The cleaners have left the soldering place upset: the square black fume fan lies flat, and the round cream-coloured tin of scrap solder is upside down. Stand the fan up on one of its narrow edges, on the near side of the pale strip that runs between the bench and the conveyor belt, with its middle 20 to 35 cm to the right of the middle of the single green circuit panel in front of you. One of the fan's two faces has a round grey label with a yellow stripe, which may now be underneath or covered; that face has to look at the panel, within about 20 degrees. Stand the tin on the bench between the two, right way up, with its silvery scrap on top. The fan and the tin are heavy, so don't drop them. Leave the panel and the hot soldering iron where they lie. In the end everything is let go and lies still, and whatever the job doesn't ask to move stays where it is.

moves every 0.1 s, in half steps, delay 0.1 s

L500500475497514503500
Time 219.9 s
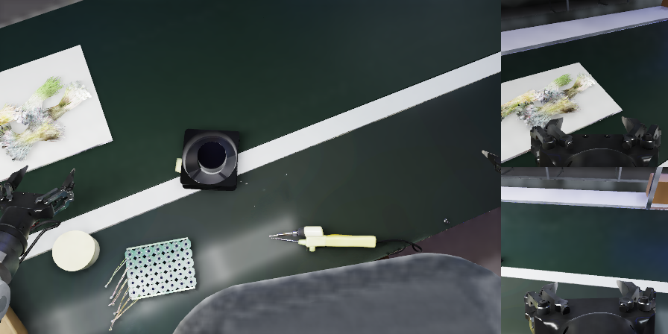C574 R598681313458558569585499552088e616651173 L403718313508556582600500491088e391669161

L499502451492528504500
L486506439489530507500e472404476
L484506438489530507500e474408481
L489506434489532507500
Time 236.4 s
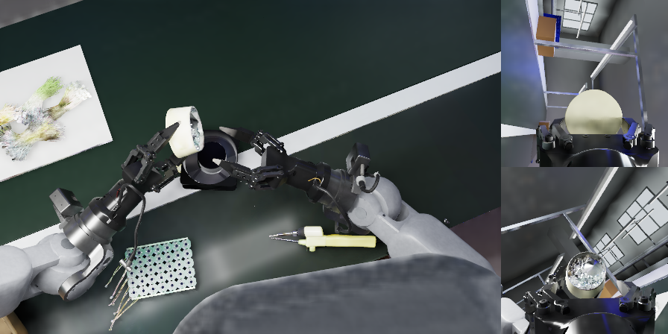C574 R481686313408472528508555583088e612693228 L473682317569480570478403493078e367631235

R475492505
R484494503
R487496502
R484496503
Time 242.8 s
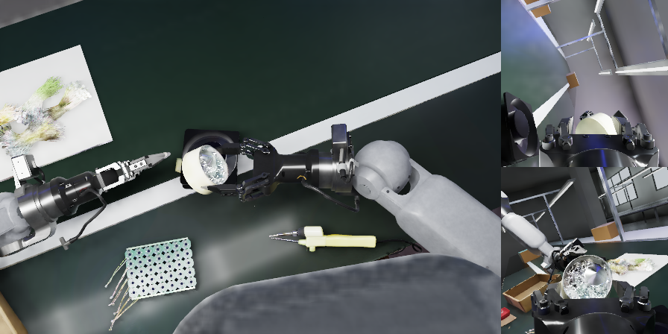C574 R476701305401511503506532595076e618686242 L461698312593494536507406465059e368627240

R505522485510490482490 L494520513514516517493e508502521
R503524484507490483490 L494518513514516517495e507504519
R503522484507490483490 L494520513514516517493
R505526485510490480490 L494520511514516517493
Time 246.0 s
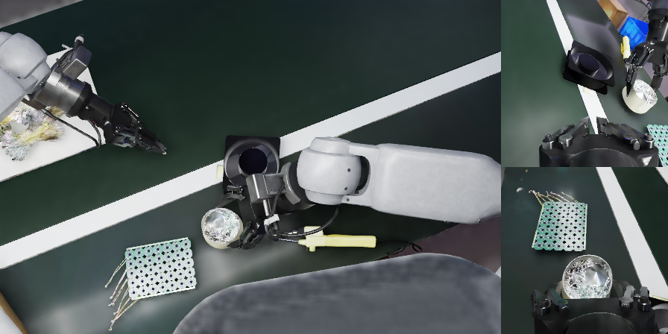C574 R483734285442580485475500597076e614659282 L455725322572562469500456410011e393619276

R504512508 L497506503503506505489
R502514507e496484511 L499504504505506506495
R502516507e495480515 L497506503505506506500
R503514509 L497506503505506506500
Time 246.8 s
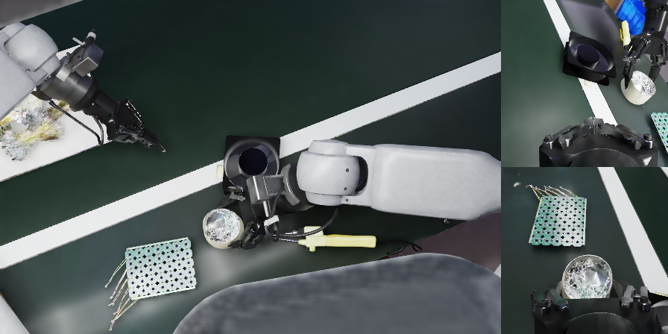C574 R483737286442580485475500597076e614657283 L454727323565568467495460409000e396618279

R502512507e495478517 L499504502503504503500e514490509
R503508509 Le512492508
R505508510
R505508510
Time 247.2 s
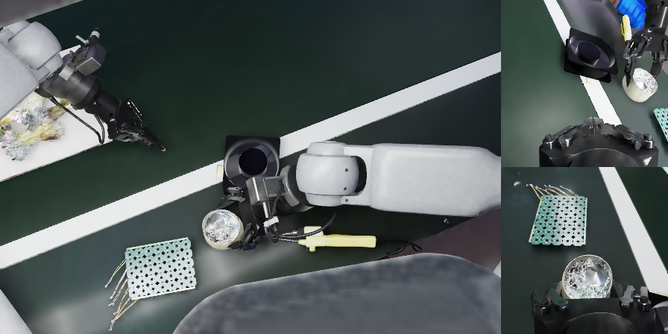C574 R483737285442580485475499597076e613655285 L454728324563570467494461408000e398617280

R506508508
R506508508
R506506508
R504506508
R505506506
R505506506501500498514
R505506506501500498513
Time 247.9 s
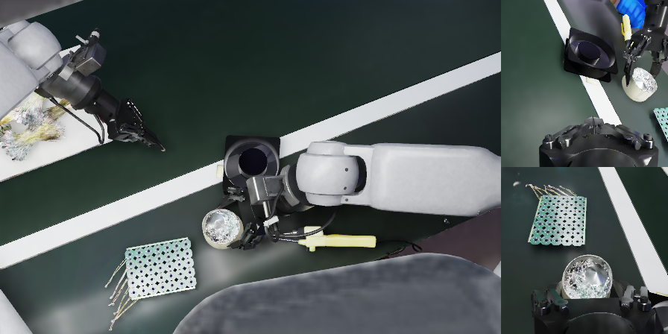C574 R483738286442580485475499597076e613654285 L454728324563570467494461408000e398616280

R505506506501500498512
hold
hold
hold
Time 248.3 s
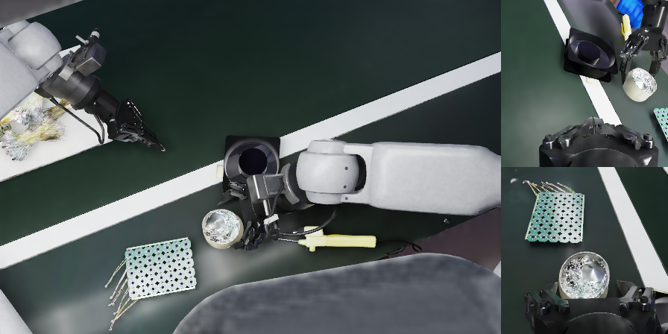C574 R484738287442581486475499597087e613654285 L454728324563570467494461408000e398616280

hold
R504488499 L505500497
R508478500 L509500497498500499500
R510470503 L513500498
R510468503 L513500498496500501500
R510468503e510466501 L513500498
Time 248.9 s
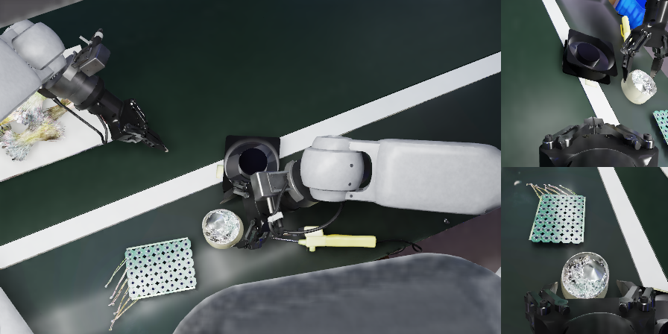C574 R485735287443581485475500597087e615652285 L456728323563570466494460408000e399616281

R508472502e507464504 L511500499
R510476507500502500496 L511500499
R514478509 L515498498497500501500
R518476510496502499500 L518498497
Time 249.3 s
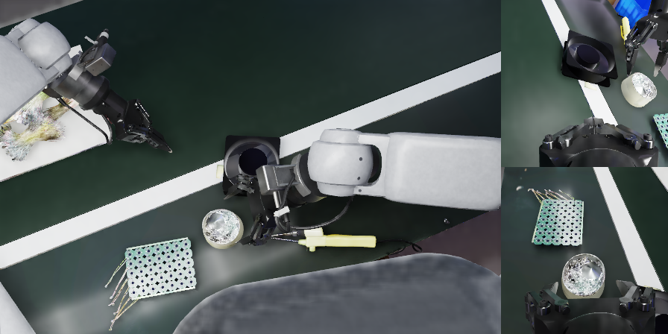C574 R488730288443581486476500597086e617646284 L458728323563570465494459409000e400616281

R515474511e509468497 L517498499498500499500
R514476515496502501500e509466497 L515498498
R512486510 L509500499
R514494515496504499487 L509500497496500499500
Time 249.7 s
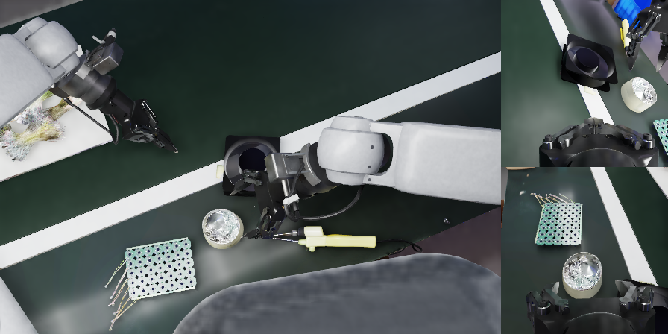C574 R491725290443580484476503597084e619641283 L461727323563569464494458409000e401616282

R518496516492506498487 L511500497e514498509
R522496524490506497491 L513500500e514496509
R523494526492506498500e504474499 L506502500
R521492527492506500500e504472499 L509500499497500501500
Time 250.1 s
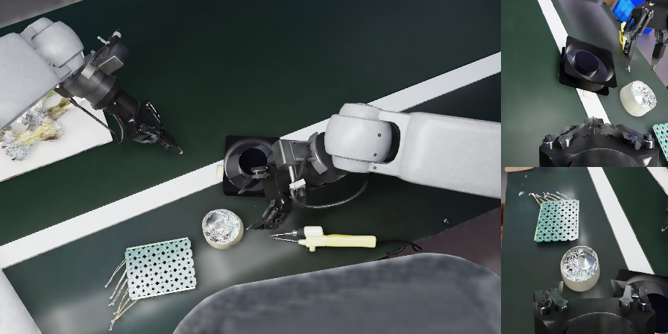C574 R495724292444580481479509597072e620639282 L463727322563568463494457410000e403616283

R523496526492506498500 L511500497
R517498520494506498500 L509500499
R517498518494504498485 L507500498
R521500519490504499485 L509500497497500501500
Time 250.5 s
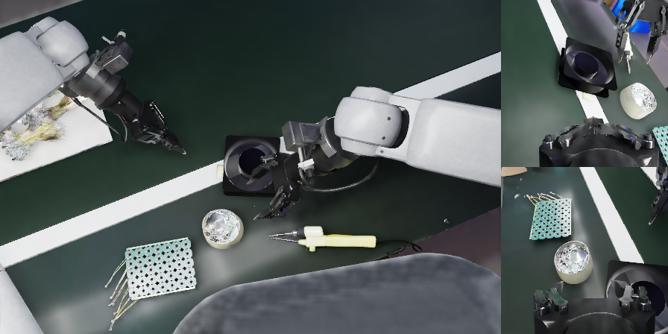C574 R498723296444580478483514597070e620636282 L465727322563568462494456410000e404616284

R521500526490506499489 L511498497
R523500528490508497500e499480504 L513498500
R521498526490508497500e498476506 L513498500498498499500
R521500526492506498500 L513500500
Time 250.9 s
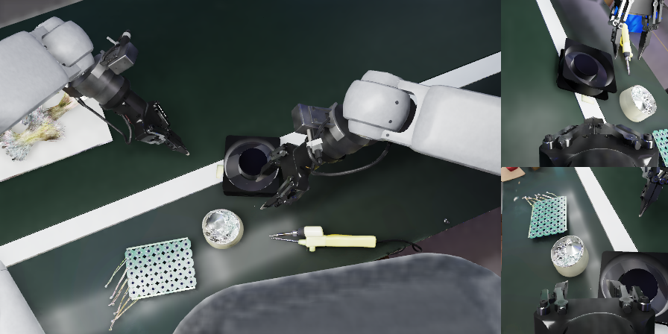C574 R503723300445579474487522597057e621634282 L467727322562568462494455411000e405615284

R522500524492504498500 L511500499
R512500514494504498500 L507500498
R512502516494504500486 L509500497498500499500
R515504517492504500486 L511500499
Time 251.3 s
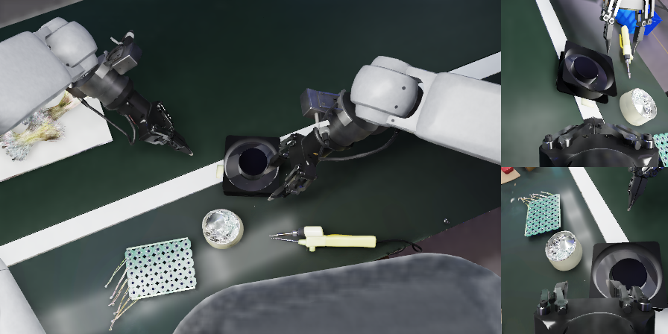C574 R506723303445579472490527596055e620632282 L468727321563568462495454411000e405616285

R522506524490506497490e494484506 L511500497496500499500
R521504521490506497500e493482508 L511500497
R523504526492506498500 L511500499
R521504526492506500500 L510500501
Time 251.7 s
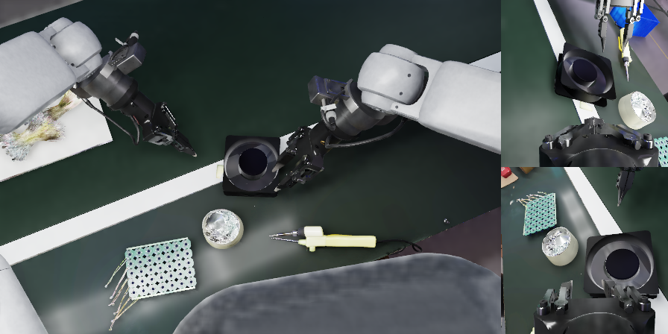C574 R511724307445577468494534594044e619630284 L470727321563567460495453412000e407616286

R518504522492506500500 L511500499497500501500
R514504515494504498500 L509500499
R513506512494504498485e491486510 L508498500
R513506512494504498485e490484512 L506500500
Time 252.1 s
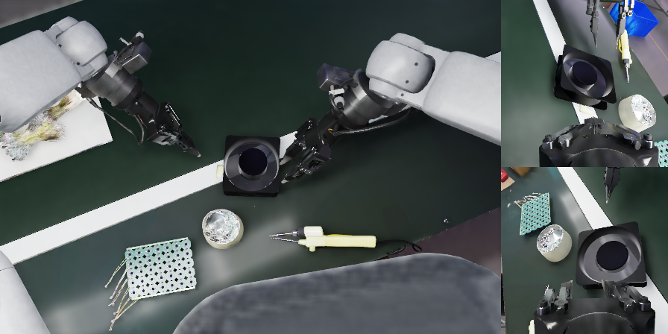C574 R514725310445576466497539592040e618630285 L472727321562567460495452412000e407616286

R514504517494504498489 L506500500
R512504514494502500500 L507500498
R510504514496502499500 L507498498498500499500
R511506512496504499500 L507498498
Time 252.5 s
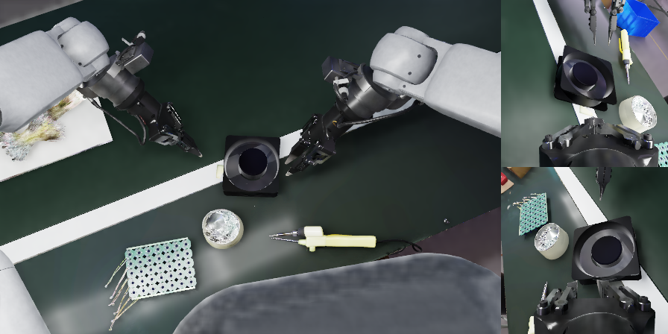C574 R516725313445575464499542591029e617628286 L473727320563567460495452412000e408616286

R508504509 L506500500
R508504509496502499500e491488510 L506500502
R506502506496502499500e490484512 L506500502
R508502509496502499500
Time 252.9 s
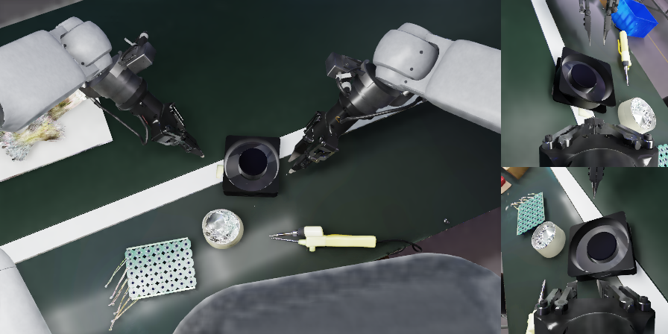C574 R518726314445575463501544590029e616627287 L474727320563566459494451413000e408616287

R508502509 L504500501
R506502508497502501500 L504500499498500499500
R506502506 L504500499
R506504506496502499500
